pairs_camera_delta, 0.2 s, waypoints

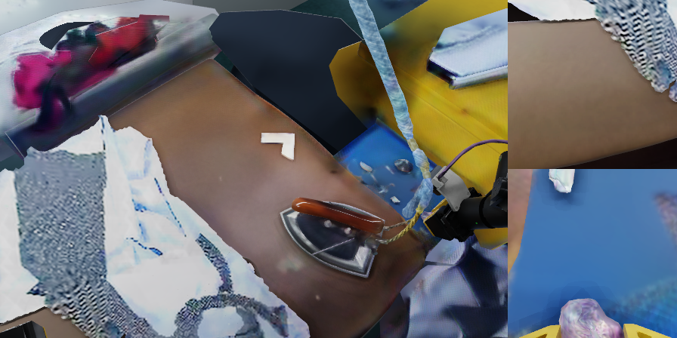R 357 96 902, -40 16 90, 70 -59 41, 22. L -282 203 467, -16 15 98, 93 -30 20, 93. Camera 805, 0 -57 -82

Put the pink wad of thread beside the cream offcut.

R: position x=-1 y=-19 z=-28 rotation rx=+0.0 ry=-0.3 rz=+0.2 grip=-22 | L: position x=+0 y=+0 z=+0
